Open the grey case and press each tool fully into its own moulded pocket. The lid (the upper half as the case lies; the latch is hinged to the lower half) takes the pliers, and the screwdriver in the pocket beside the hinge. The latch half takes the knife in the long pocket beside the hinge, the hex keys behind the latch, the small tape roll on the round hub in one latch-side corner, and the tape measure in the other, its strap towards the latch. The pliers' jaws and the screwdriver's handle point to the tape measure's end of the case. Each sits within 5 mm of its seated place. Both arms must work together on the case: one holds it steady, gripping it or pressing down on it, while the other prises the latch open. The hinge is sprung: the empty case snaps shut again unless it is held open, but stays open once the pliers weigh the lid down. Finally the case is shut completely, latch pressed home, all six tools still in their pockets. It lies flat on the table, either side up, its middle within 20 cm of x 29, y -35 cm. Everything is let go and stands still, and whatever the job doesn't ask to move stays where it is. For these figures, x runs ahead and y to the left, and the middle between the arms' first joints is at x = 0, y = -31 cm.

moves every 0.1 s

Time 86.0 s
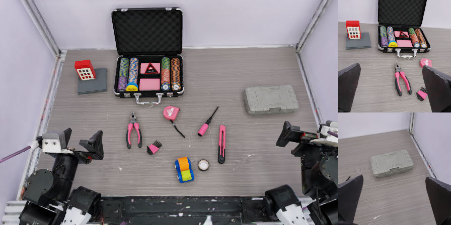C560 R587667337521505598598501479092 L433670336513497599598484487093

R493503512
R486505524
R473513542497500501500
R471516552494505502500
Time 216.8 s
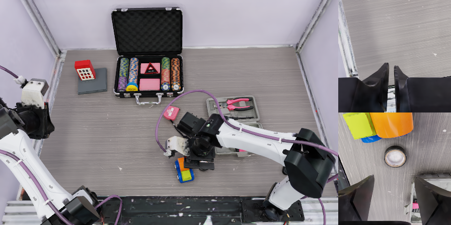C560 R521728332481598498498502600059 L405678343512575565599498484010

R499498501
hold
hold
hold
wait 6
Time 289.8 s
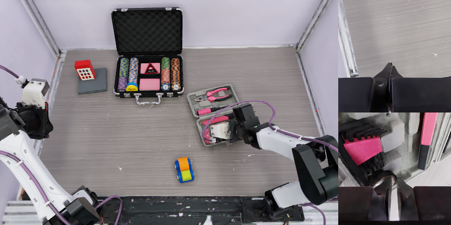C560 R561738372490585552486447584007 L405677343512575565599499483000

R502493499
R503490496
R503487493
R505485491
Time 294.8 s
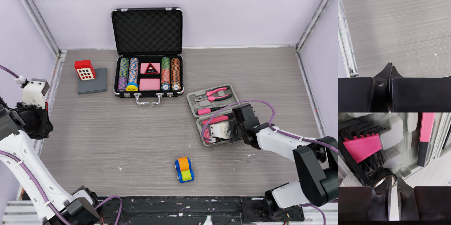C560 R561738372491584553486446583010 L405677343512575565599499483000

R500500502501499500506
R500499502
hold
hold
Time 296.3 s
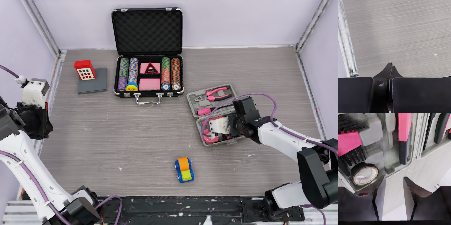C560 R559731375488584553481446582026 L405677343512575565599499483000

R489493509500494500500
R491493507500496500500
R492493505
R493492504
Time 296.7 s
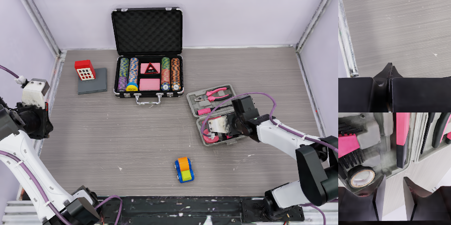C560 R558731376487584552478446581026 L405677343512575565599499483000

R493492504
R494492504
R493493504
R494494503
R496497501
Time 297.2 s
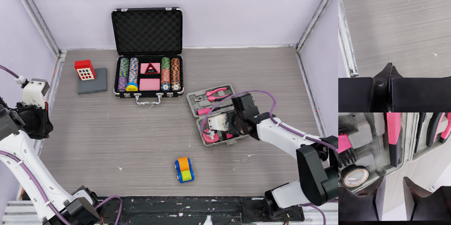C560 R557729378486583553479445581026 L405677343512575565599499483000

R498500498
R498501498
hold
hold
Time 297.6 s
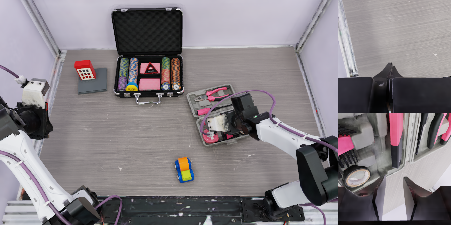C560 R557729377486584552478446581026 L405677343512575565599499483000

hold
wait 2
R498506506
R495513510500499501500
R494517514
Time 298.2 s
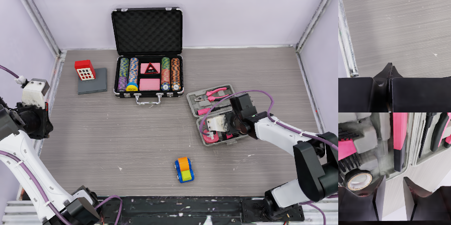C560 R556733378487586550477448583026 L405677343512575565599499483000

R494515516
R495505515504500502500
R496498513505500502500
R497495512505500502500
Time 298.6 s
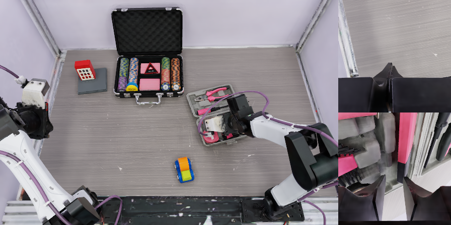C560 R555737379486586549477449583026 L405677343512575565599499483000

R498497512505500501500
R498501511504500501500
R498503510503500501500
R499501509503501501500
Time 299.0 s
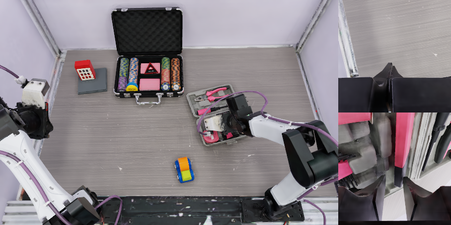C560 R555738381486586549477449583026 L405677343512575565599499483000

R500498508503501501500
R500496507503500501500
R500495507503501501500
R500496506503500501500
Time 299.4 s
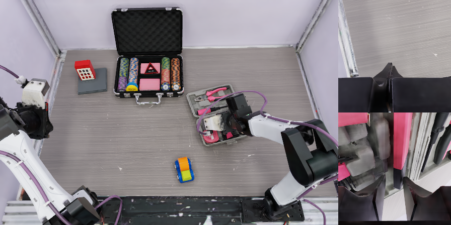C560 R554738381486585550477448582026 L405677343512575565599499483000

R500496505
R500498504502500501480
R500498503502500500480
R501499501501500500487
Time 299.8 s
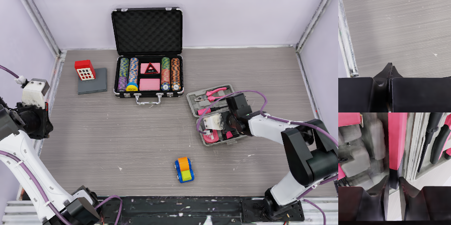C560 R554738382485585551477447581014 L405677343512575565599499483000

R501500501501500500493
R501500501501501500493
R501500501501501500493
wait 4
R501496498
R502493495
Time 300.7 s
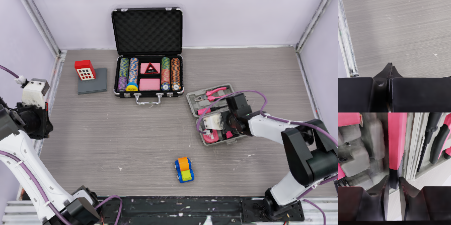C560 R554737383485584552477446581014 L405677343512575565599499483000

R503489492
R503486490
R503481489
R504482487
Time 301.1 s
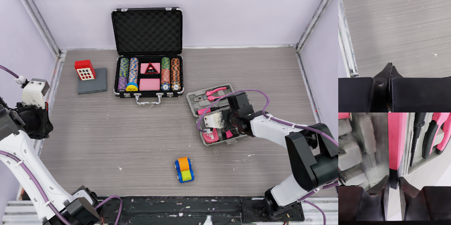C560 R554733383483582555478442579014 L405677343512575565599499483000

R505479485496500499490
R504475486495500498490
R503467489495500498490
R502461492496500499490
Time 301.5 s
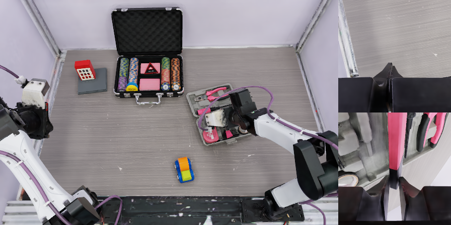C560 R554726382484582555477443579014 L405677343512575565599499483000

R502472491496500499490
R504486488495500498490
R505497486494500498490
R504500487494500498490
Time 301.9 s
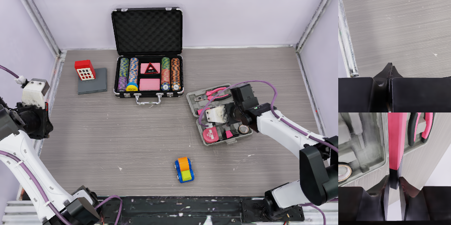C560 R554721382484582554477443579014 L405677343512575565599499483000

R503498490496500499490
R503497491497500499490
R502496493
R501495495
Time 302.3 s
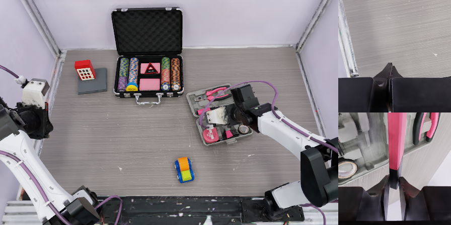C560 R555721380485584552477445581014 L405677343512575565599499483000

R500496498
hold
hold
hold
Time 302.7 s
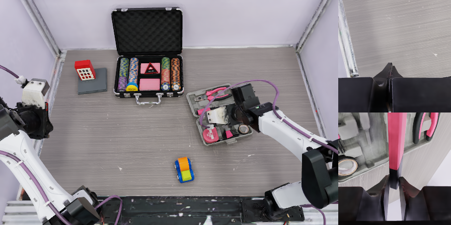C560 R555720380485584552477446581014 L405677343512575565599499483000

hold
hold
R502501497495507501490
R505500494490513503490
R509501488482523505490
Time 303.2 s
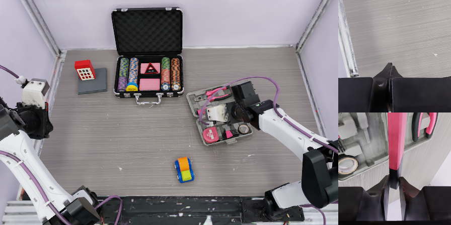C560 R555718380485585551483448583014 L405677343512575565599499483000

R514506481475530506490
R518513472468535506490
R522516466464538506490
R524516462463540507490
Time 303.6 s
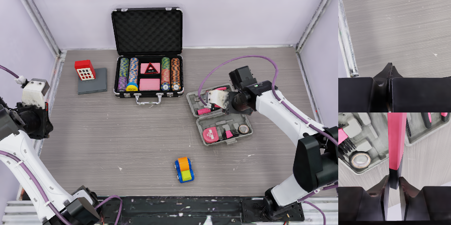C560 R558716379492594534513467593014 L405677343512575565599499483000

R522515459462540509490
R519515456463540512490
R517514456463539515490
R515514455465539519490
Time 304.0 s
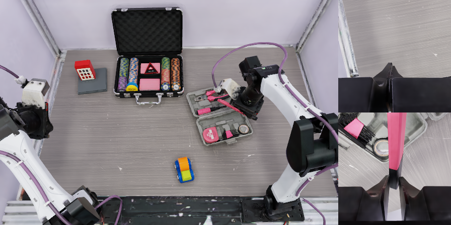C560 R565718372490599510551496586014 L405677343512575565599499483000

R512513456467538522490
R509513457471537525490
R505512460473536528490
R503513461477536532490
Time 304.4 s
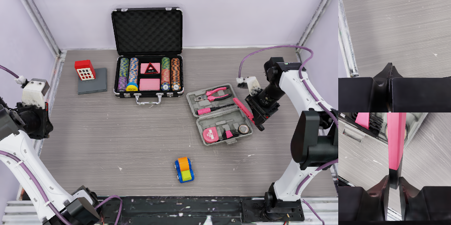C560 R572720365471596498577525559014 L405677343512575565599499483000

R501517458477535535490
R500518459480535537490
R497515464484534538490
R496513468488534539490
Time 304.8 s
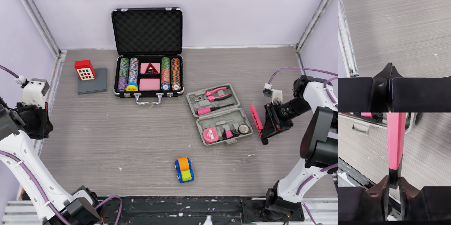C560 R578725354444583500580555523014 L405677343512575565599499483000

R497512473490534540490
R496517478492531537490
R495522482494527533490
R490527488497517524490
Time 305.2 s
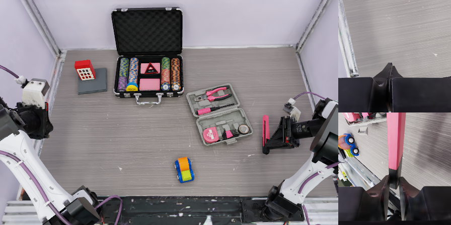C560 R581731347426565516565576493014 L405677343512575565599499483000

R488529493500509517490
R488520498502504511490
R489511498502502509490
R489507496501502508490
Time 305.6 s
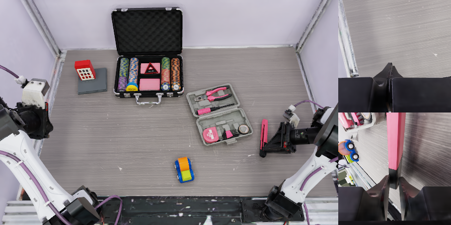C560 R581738348423561520561579492014 L405677343512575565599499483000

R488508494500502508490
R488507492499502509490
R487504491498501509490
R487502491497501509490
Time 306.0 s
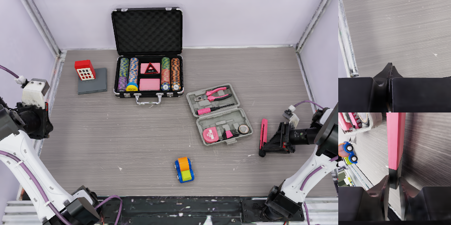C560 R581739349423560521560579493014 L405677343512575565599499483000

R488502490497501508490
R488500490497501508514
R487498490497501508509
R488498491498501507508
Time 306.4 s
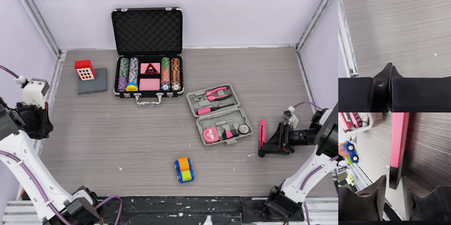C560 R580739348422559521559580492023 L405677343512575565599499483000

R490497493498501506500
R495497492498501506500
R501498491498501506500
R505495491498501504500
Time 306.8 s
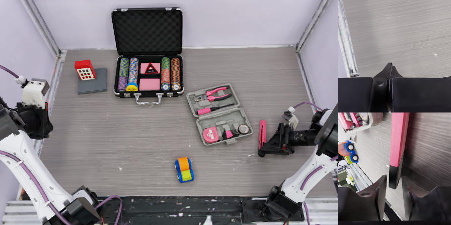C560 R580740348422559522558581493023 L405677343512575565599499483000

R508492490497501502500
R507480494494500490523
R505471496491500479523
R501465502487501467517
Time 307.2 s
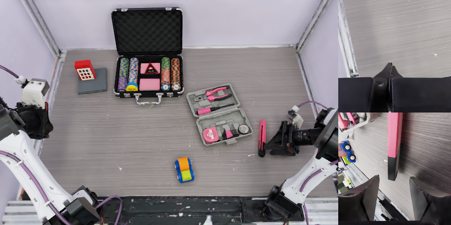C560 R583736347429568521567573491045 L405677343512575565599499483000

R497465507484502461500
R496477513481505458500
R500489516479508456500
R503501520480511453500
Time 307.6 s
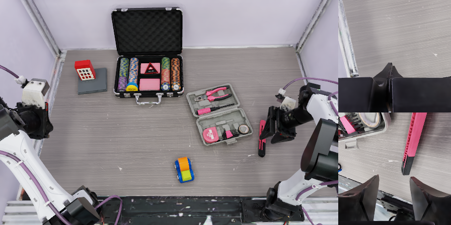C560 R579727354461592510591540489045 L405677343512575565599499483000

R507506526482511450500
R510508517487511462500
R514509505490511475500
R517505493493510486500
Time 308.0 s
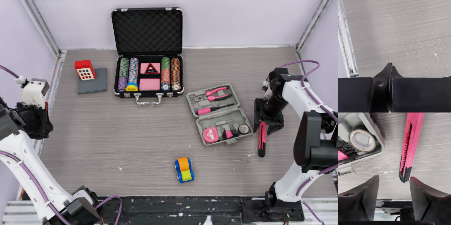C560 R578728361493600502598508484045 L405677343512575565599499483000

R516501493496507491500
R511501494496505494500
R509501495497504496500
R507500495497503497500
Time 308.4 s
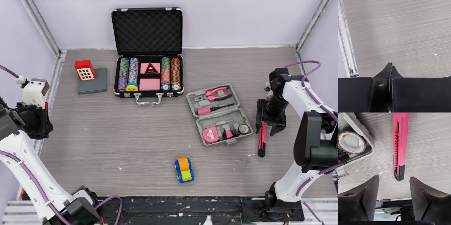C560 R580728360498600500598502479045 L405677343512575565599499483000

R504500497
R502501498
hold
hold
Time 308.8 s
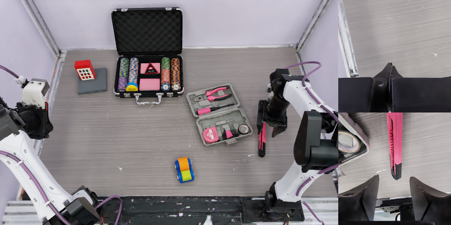C560 R581728359500600498598500478045 L405677343512575565599499483000

hold
hold
R499499502
hold
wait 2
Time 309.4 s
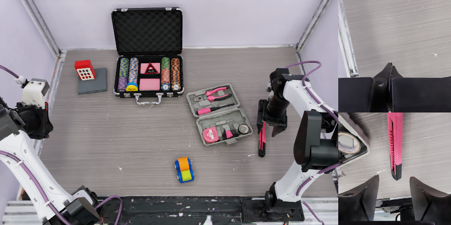C560 R581728359500600499598500478045 L405677343512575565599499483000

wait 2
R503509499500498501500
R507517498
R510525498500497501500
R510531496500497501500
R506531496500496500500
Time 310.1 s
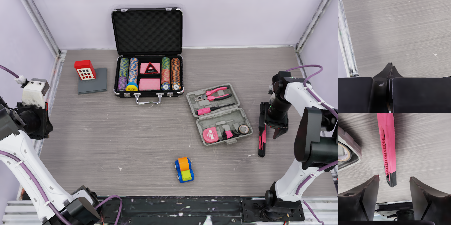C560 R584733359499600498598500478045 L405677343512575565599499483000

R503528498501497500500
R501519500502497500500
R500512501
R504508498
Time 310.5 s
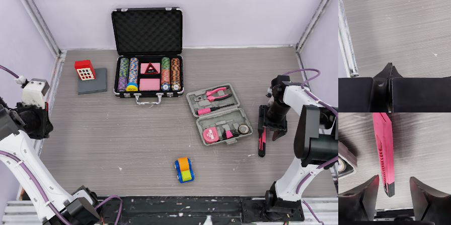C560 R585737359500600499598500480045 L405677343512575565599499483000

R507507496
R511507493
R512506492
R505498493
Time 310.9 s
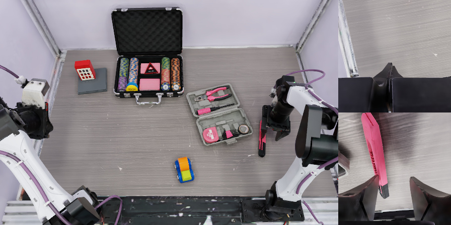C560 R588738359499600500598501479045 L405677343512575565599499483000

R498489494
R488479497
R480470500
R483472503
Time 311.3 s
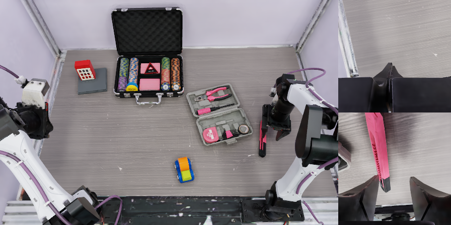C560 R586734359499600497598501481045 L405677343512575565599499483000

R486479501
R493487496
R496492496
R497492498
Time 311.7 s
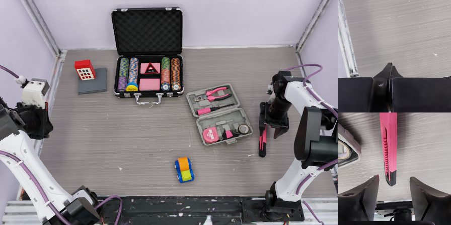C560 R584732359499600497598501481045 L405677343512575565599499483000

R497493500
R497493500
R498495500
R499498499
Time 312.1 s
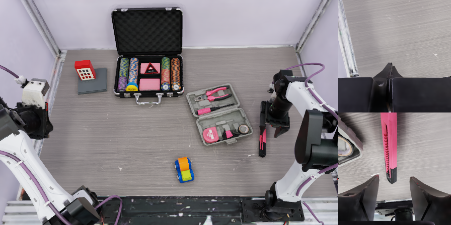C560 R584730359499600499598501480045 L405677343512575565599499483000

hold
R499502499
R499502499
R499502499
R500502499
R500502499
R500502499
R500502499
R500502499
R500502499
hold
hold
R500502499
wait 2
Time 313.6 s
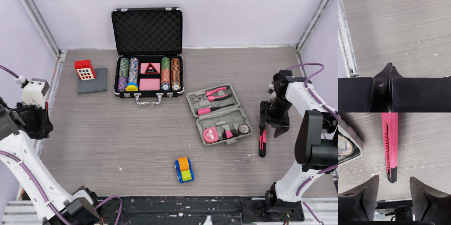C560 R584730359499600499598501481045 L405677343512575565599499483000

hold
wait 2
R501509501
R501517500
R502522500
